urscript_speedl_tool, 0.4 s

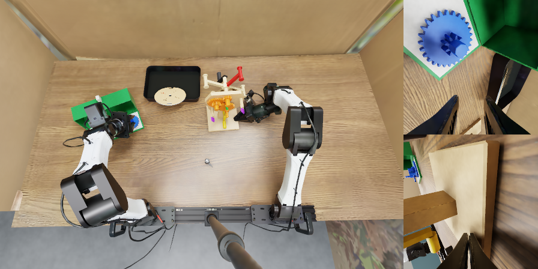R 148 870 377, -83 55 -11, 55 83 1, 0. L -303 800 344, 22 78 59, 1 -60 80, 27. Camera 893, -1 94 33, 100 1 0

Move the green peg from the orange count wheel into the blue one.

speedl(in_tool([0.000, 0.000, 0.000, 0.00, 0.00, 0.00]), a=5) # right
rq_move(255) # right
speedl(in_tool([0.101, -0.022, -0.054, 0.44, 0.15, -0.04]), a=5) # left
rq_move(176) # left
